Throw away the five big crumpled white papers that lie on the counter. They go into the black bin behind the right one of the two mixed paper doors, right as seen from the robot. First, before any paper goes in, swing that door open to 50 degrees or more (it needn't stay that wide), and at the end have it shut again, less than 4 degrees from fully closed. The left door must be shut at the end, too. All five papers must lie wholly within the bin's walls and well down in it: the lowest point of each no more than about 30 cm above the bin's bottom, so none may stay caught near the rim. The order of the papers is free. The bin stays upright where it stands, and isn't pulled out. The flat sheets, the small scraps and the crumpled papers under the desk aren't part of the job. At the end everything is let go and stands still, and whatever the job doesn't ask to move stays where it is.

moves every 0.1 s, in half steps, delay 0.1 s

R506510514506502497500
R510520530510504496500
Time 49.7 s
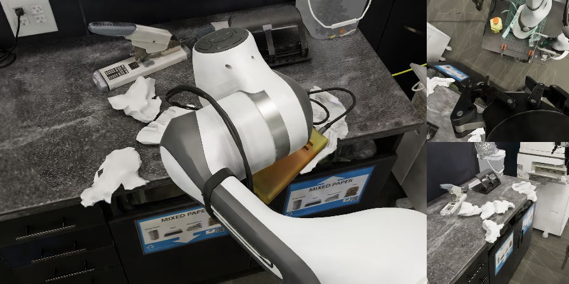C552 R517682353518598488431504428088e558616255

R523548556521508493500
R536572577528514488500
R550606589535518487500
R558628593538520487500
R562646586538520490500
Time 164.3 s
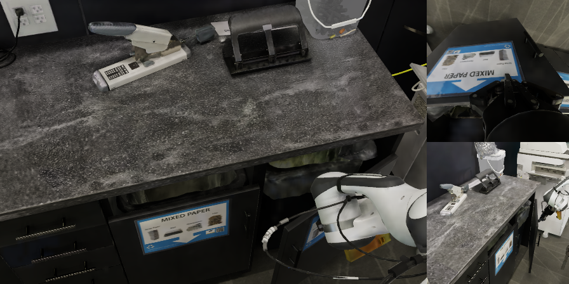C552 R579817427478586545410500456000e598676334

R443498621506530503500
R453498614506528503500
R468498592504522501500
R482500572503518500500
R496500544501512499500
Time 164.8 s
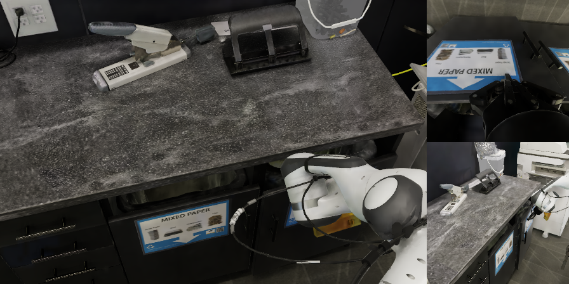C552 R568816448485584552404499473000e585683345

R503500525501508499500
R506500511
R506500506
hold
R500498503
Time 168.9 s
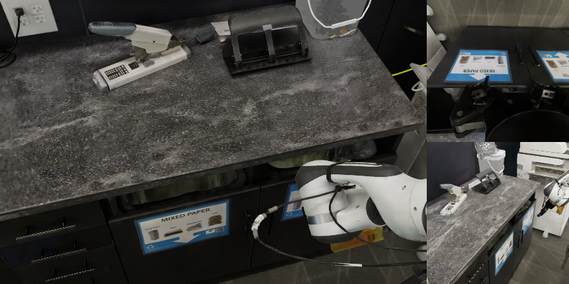C552 R575794424487584552403500476088e599662327

hold
hold
hold
hold
hold
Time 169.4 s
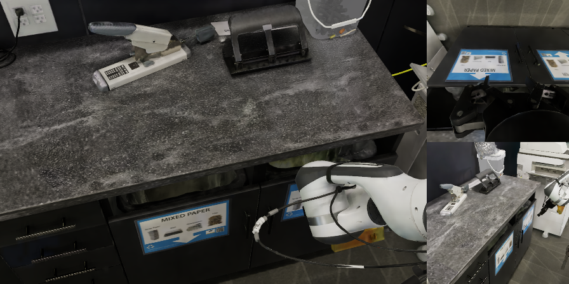C552 R576794424487584552403500476088e599662327

hold
hold
hold
hold
hold
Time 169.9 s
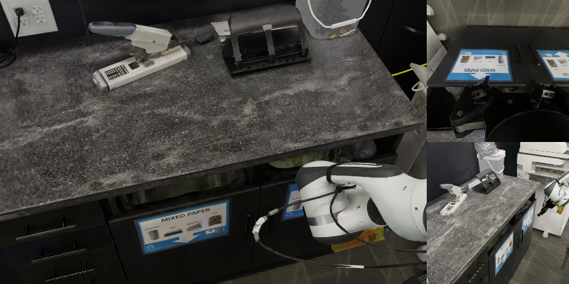C552 R576794424487584552403500476088e599662327

hold
hold
hold
hold
hold
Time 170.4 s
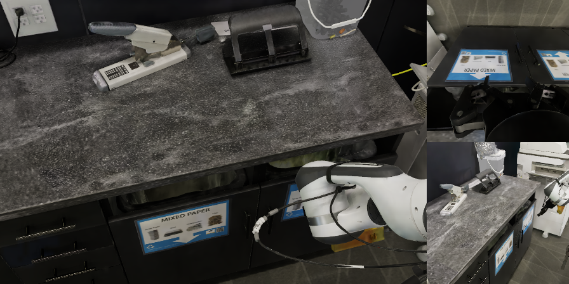C552 R576794424487584552403500476088e599662327

hold
hold
hold
hold
hold
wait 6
done
